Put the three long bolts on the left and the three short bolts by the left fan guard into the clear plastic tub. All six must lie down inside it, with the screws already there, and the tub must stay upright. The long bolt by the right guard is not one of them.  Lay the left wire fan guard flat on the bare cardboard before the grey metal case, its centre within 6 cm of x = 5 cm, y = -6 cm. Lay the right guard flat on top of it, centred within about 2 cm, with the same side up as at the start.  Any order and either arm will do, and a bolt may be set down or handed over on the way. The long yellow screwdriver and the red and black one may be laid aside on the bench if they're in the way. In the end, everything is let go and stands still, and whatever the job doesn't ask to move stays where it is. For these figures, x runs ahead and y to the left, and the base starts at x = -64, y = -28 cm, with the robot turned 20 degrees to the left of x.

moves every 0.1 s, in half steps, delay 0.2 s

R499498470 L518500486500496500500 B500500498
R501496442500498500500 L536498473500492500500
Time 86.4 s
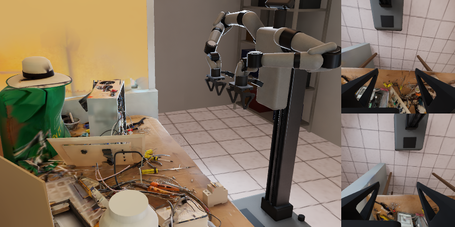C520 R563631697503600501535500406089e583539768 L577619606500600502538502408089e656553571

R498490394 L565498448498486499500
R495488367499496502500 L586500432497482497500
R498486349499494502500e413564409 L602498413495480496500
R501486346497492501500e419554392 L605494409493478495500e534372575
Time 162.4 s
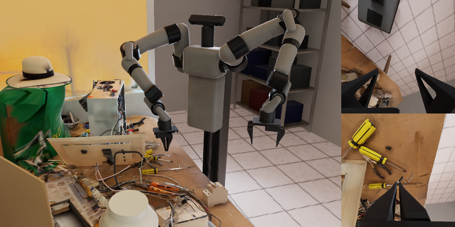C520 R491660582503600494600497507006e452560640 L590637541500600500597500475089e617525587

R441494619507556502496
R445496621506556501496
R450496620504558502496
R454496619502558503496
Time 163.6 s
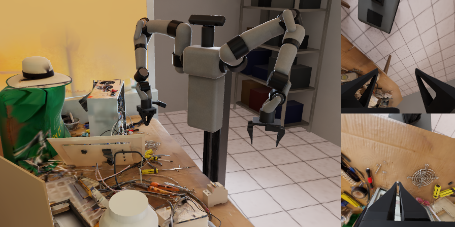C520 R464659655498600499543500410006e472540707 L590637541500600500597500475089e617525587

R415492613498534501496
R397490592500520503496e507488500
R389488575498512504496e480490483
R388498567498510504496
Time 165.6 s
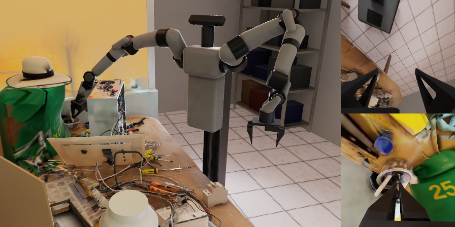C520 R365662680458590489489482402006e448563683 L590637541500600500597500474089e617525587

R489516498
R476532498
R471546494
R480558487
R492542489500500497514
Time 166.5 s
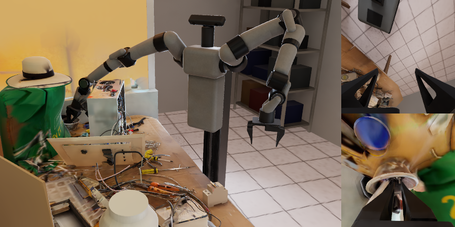C520 R358669679458590489489483402016e444576674 L590637541500600500597500474089e617525587

hold
R508480497
R512454499
R538428504e528390574
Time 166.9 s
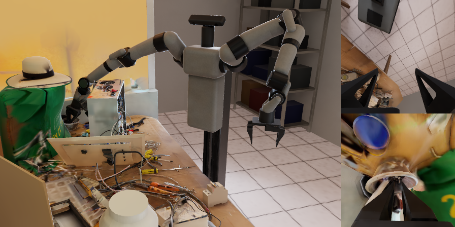C520 R360670679460591489489483402016e445571677 L590637541500600500597500474089e617525587

R562414513499502506500e548370597
R606440528505494494500
R618460531508486487500
R625476527511480482500
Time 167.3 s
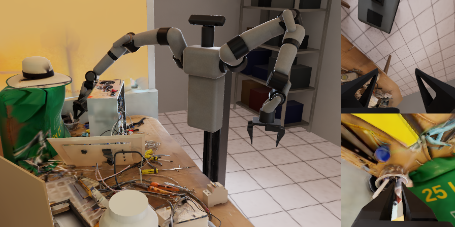C520 R379659679465593489493485401016e453553690 L590637541500600500597500475089e617525587

R629484519512478479500
R629486516512478479500
R630488517512478479500
R633490511511478482500
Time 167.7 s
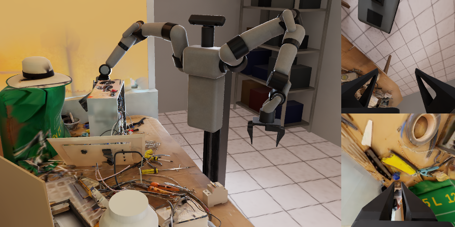C520 R403657682479597492506493400016e463543700 L590637541500600500597500475089e617525587

R631494502510480483500
R631498482508484484500
R626500471507488490500
R619504449504492495500
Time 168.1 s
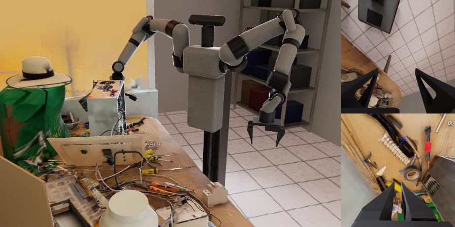C520 R430657682494600497520499402016e474539709 L590637541500600500597500475089e617525587

R609506439502496499500
R594504415500492500500
R589506401500486500500
R575506387500478500500
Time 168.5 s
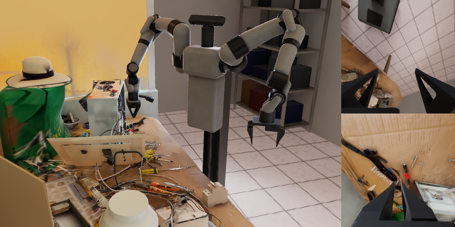C520 R454658670498600499526500403016e479538712 L590637541500600500597500475089e617525587

R571506377500472497500
R557504370500466497500
R548502364500460497500
R542502359500458497500
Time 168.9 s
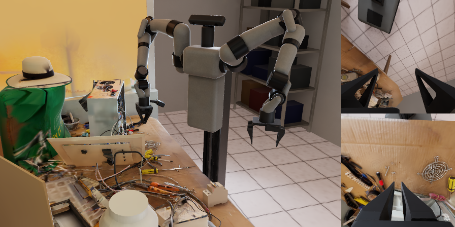C520 R468659643498600499546500411016e466543701 L590637541500600500597500475089e617525587

R547504362500458497500
R549504366500458497500
R553506368502456499500
R566506371500454497500
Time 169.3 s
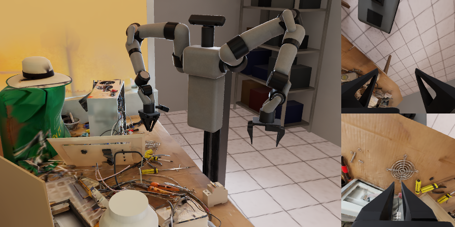C520 R475659619499600499566500425016e453549682 L590637541500600500597500475089e617525587

R577506375499452498500
R591508387499450498500
R599508391497448500500
R610512400497448500505
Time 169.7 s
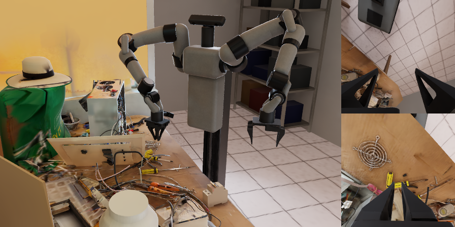C520 R488659595499600498586500450016e448560657 L590637541500600500597500475089e617525587

R610512403496448501505
R585534414496460501505
R557554420496472501500
R524566445497486500500
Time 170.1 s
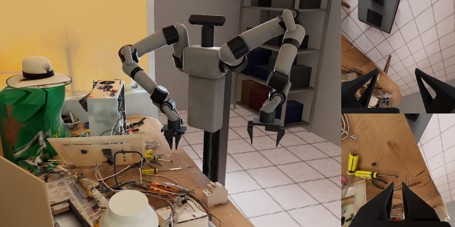C520 R507663576500600496598500481021e453570635 L590637541500600500597500475089e617525587

R510562460499494498500
R504534479
R504510489
R505496494
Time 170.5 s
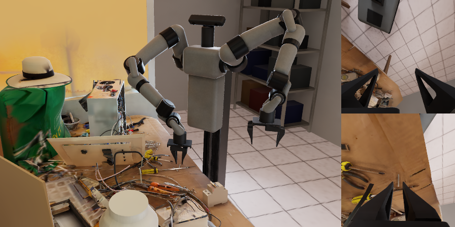C520 R508675569499600496599501486022e458578626 L590637541500600500597500475089e617525587

R504496495
R502496493
R502496493
R502498496
hold
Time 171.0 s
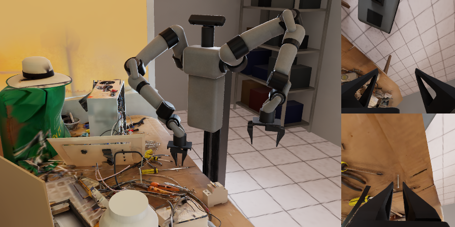C520 R509675568499600496599500486022e459579625 L590637541500600500597500475089e617525587

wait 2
R499504498
R499506498
R498508501
R498510501
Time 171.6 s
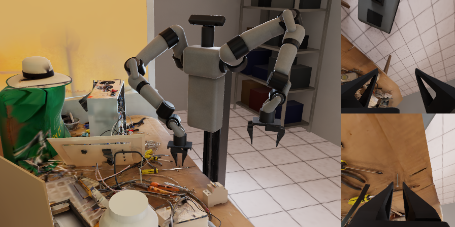C520 R509675568499600495599500487022e459580625 L590637541500600500597500475089e617525587

R497512502
R498514504
R501514504
R501512504
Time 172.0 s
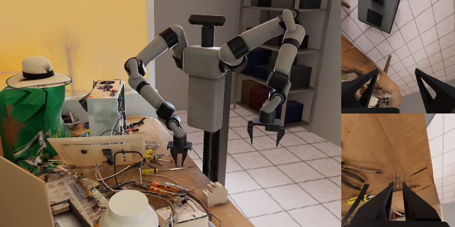C520 R509675567499600495599500487022e459580625 L590637541500600500597500475089e617525587

R501512504
R500514503
R500512503
R499512506
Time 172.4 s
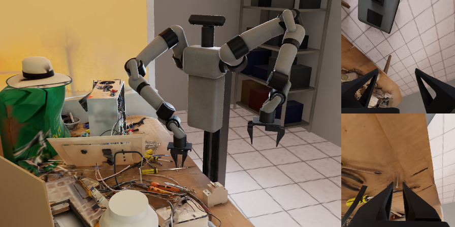C520 R509676567499600495599500487022e459581625 L590637541500600500597500475089e617525587

R499512506
R499512506
R499514506
R500516507
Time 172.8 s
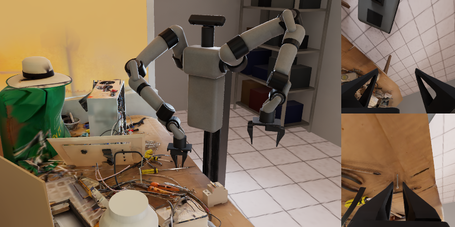C520 R509677567500600495599500487022e459581624 L590637541500600500597500475089e617525587

R500500500
R500500500500500500500
hold
hold
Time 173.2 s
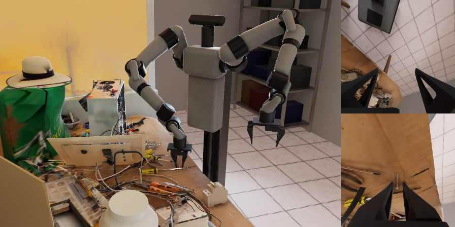C520 R509677567500600495599500488022e459581624 L590637541500600500597500475089e617525587

R500504503500500500478
R500506503500500500478
R498504501500500500490
R498504501
R498504501
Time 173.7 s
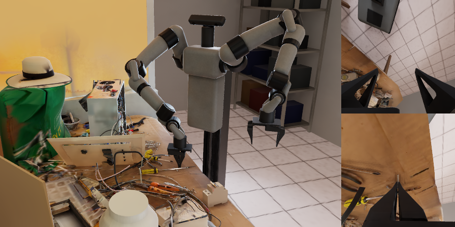C520 R509677567500600495599500488002e459581624 L590637541500600500597500475089e617525587

R498504501
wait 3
R498492511501502502499
R497482520
R501442532
R501410534501504502499
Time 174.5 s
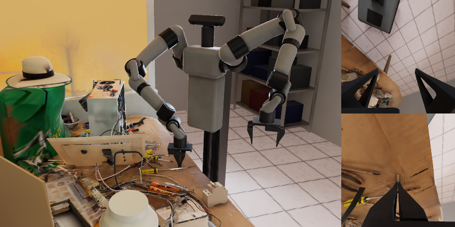C520 R510674570500600495599499488002e457577627 L590637541500600500597500475089e617525587

R461420559503522500499
R418450584504540502499
R382482606507552502499
R378492604508556501499
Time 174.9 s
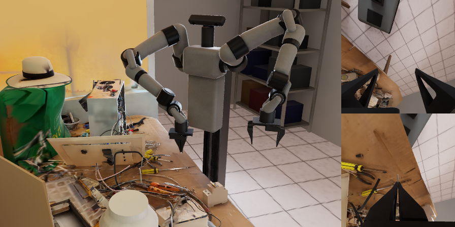C520 R506661580501600495597498476002e452568637 L590637541500600500597500475089e617525587

R393490605504556499499
R405490613503554500499
R423492627503550500499
R428494628500548503499
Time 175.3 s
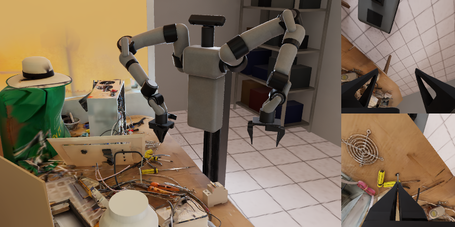C520 R485660602500600500582500442002e448557663 L590637541500600500597500475089e617525587

R439494633497546502499
R446494635497546502499
R450494634498544504499
R450494634498544504499
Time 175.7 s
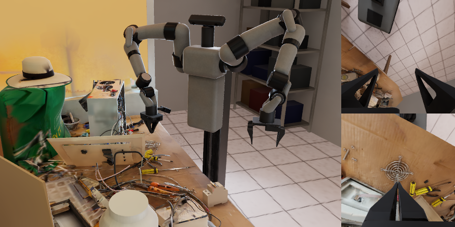C520 R474660629500600500560500420002e457547688 L590637541500600500597500475089e617525588

R444494632498542504499
R436494632498538504499
R420492627501532504499
R415492621500526503499
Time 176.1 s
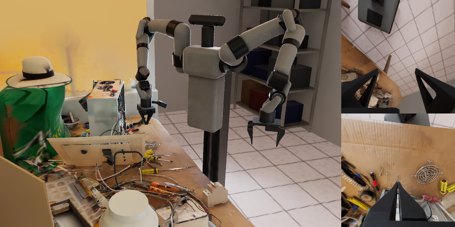C520 R463659658498600499534500406002e474540709 L590637541500600500597500475089e617525588

R398488601500516503499
R386486588500510503499e492492493
R373488565498510507499
R377496559498512507499
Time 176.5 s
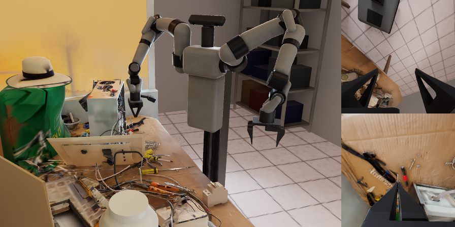C520 R445656676496600498524499403002e480538713 L590637541500600500597500474089e617525587

R372500536494514512499
R356498508489516518499
R357502489488520521499
R359506485488522521499
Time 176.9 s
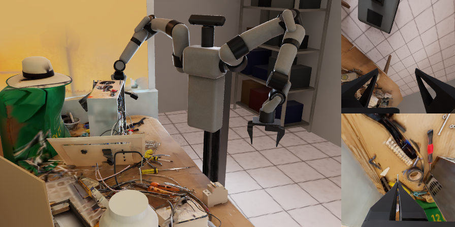C520 R418655686487599495514497401002e472539707 L590637541500600500597500474089e617525587

R359508475485524524499
R356508475486524525499
R366514475487522522499
R368520474487520520499
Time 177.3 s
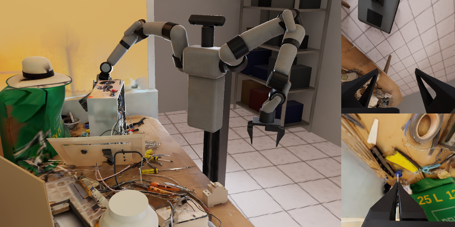C520 R385655683466594490496488401002e458548696 L590637541500600500597500474089e617525587

R402536479491514512499
R433548480495506504499
R474540485
R494520489
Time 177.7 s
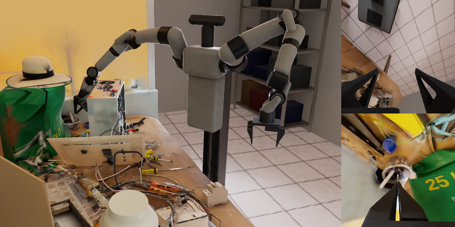C520 R366659681457590489489483402002e451556688 L590637541500600500597500474089e617525587

R504504495
hold
hold
R485516496
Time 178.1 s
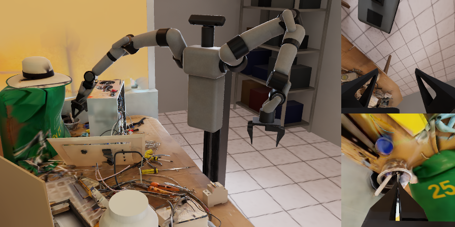C520 R365661680458590489489483402002e448563683 L590637541500600500597500474089e617525587

R470536493
R466552491
R478566484
R492548486499498496515
R508532491499500496515
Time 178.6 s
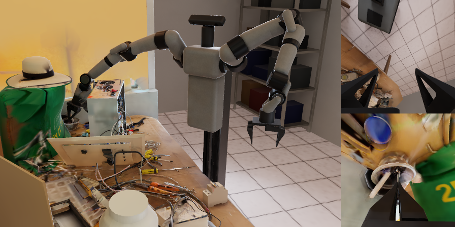C520 R356666679456589489489482402002e445571677 L590637541500600500597500474089e617525587

R508514497500500497513
hold
hold
hold
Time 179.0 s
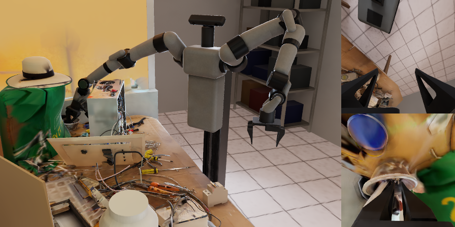C520 R358670678458590488489482402016e444577673 L590637541500600500597500475089e617525587

hold
R504476499
R509448498
R538426504e527386577
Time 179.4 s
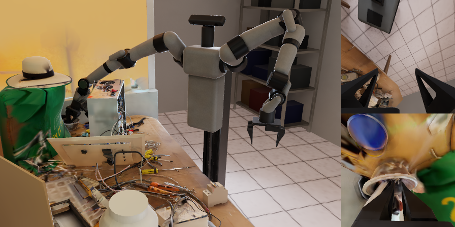C520 R360669678460591489490483402016e446570677 L590637541500600500597500475089e617525587

R568420514498502504500
R616446531504494492500
R626464536509486486500
R631478525511480482500
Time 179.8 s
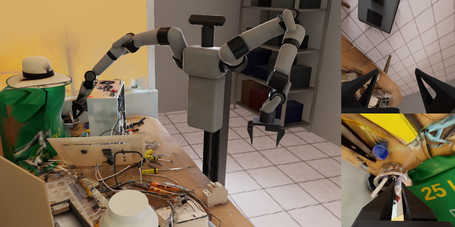C520 R375659679463592488492484402016e452555687 L590637541500600500597500475089e617525588

R636488518513478478500
R641492515512476476500
R639492519512478476500
R640496510512480479500
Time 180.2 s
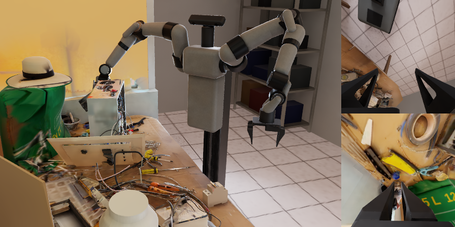C520 R403657682479597491507493401016e464543700 L590637541500600500597500475089e617525587

R642498499511480482500
R640502478508484484500
R634504465506488488500
R624508442502492493500
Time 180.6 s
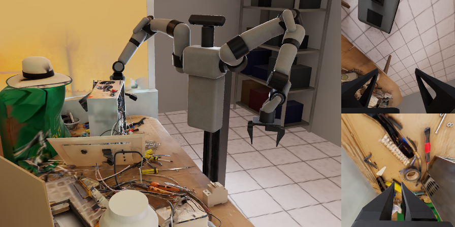C520 R431657682494600497521499402016e475539709 L590637541500600500597500475089e617525588

R615510429500494497500
R599508409500488500500
R591508395500480500500
R579508379502466499500
